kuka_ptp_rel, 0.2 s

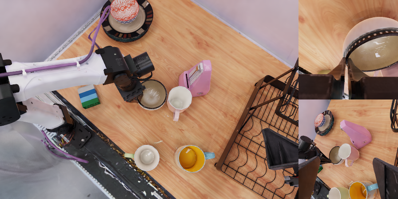R joints 1 68 78 -31 -38 24, 323 -188 358, 73 62 -30, 38 -72 -58, 86. L joints -25 87 60 -56 -1 -95, 243 155 81, 10 -4 -99, 93 -34 11, 3. Camera 132 2 763, 19 17 -97, 65 -76 0

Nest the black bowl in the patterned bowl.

L: PTP_REL {A1 0.15, A2 -0.02, A3 0.07, A4 -0.07, A5 0.02, A6 0.15}
L: GRIP(0.0)
